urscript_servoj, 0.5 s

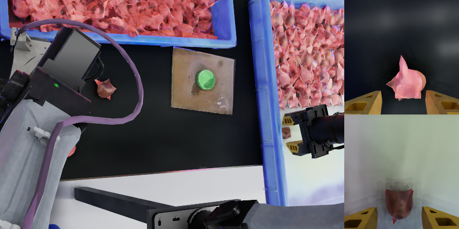R joints -53 102 60 -48 1 26, 174 -469 32, -2 -1 -100, -98 -18 2, 37. L joints -31 90 46 -39 -4 -26, 231 103 30, 13 0 -99, -8 -100 -1, 36. Camera 158 209 708, 7 -49 -87, -4 -87 49
servoj([-0.9334, 1.7765, 1.0475, -0.8433, 0.0203, 0.4593]) # right
rq_move(155) # right
servoj([-0.5477, 1.5680, 0.7943, -0.6849, -0.0708, -0.4602]) # left
rq_move(156) # left

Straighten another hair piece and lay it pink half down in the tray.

servoj([-0.9349, 1.7765, 1.0473, -0.8433, 0.0198, 0.4593]) # right
rq_move(153) # right
servoj([-0.5493, 1.5789, 0.7851, -0.6417, -0.0691, -0.4643]) # left
rq_move(153) # left
